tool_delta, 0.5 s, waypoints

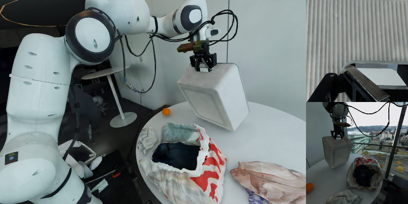R 244 184 677, 11 99 5, -53 2 85, 70. Camera 557, -8 40 91, 98 20 0

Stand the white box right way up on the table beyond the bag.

R471435505515492600517
